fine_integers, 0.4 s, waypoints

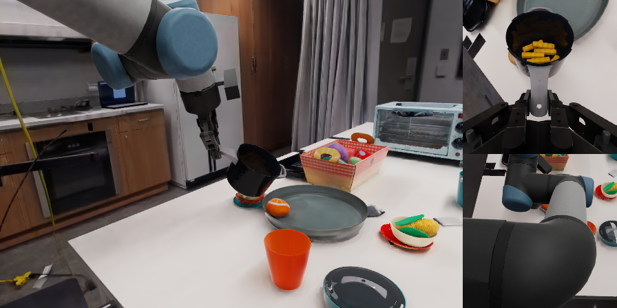R 508 188 196, 33 18 -93, -56 -75 -35, 22. Camera 154 -330 356, 59 76 -27, 78 -62 -5
50778,18757,19603,-26708,9354,-3705,2223

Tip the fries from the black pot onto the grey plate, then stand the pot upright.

64666,15201,25054,-21546,15700,1655,32
